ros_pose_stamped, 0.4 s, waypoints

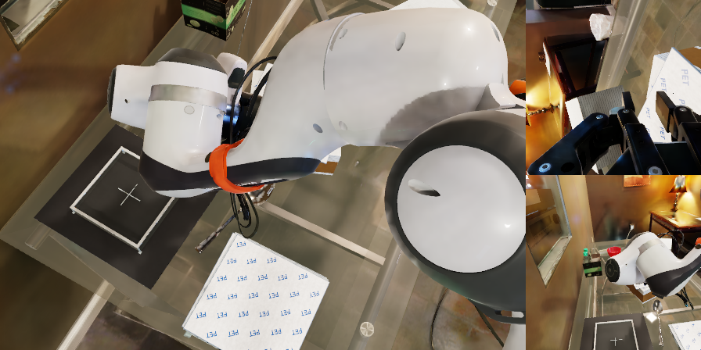R 571 63 139, 12 -88 -46, -1 47 -88, 27. Camera 151 201 801, 45 -6 -89, -3 -100 6
pose: {position: {x: 0.5713, y: 0.0627, z: 0.1387}, orientation: {x: -0.035, y: 0.855, z: -0.515, w: 0.052}}
gripper: {position: 0.0274}

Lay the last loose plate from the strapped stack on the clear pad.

pose: {position: {x: 0.6976, y: -0.0471, z: 0.1517}, orientation: {x: -0.203, y: 0.800, z: -0.546, w: 0.147}}
gripper: {position: 0.0283}
